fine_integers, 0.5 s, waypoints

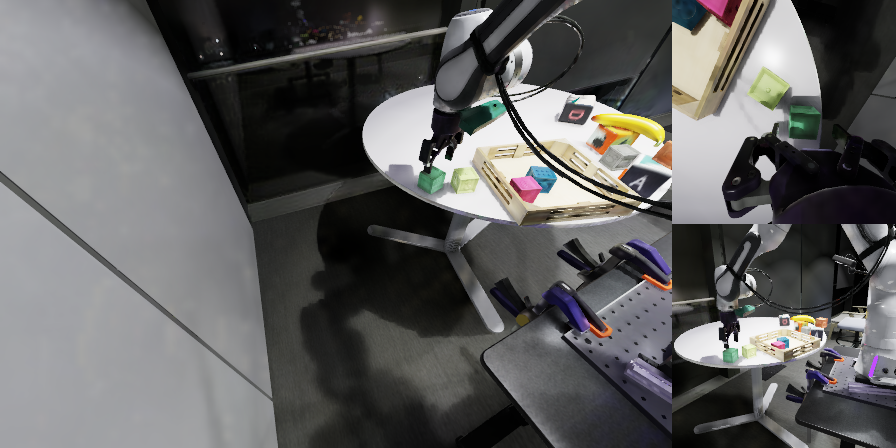R 617 38 79, -2 0 -100, -20 98 0, 88. Camera 139 544 543, 65 -24 -72, -43 -90 -8
61653,3759,7871,3124,-31086,37,8799

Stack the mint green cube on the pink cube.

62404,4178,3285,2774,-31239,-40,8802
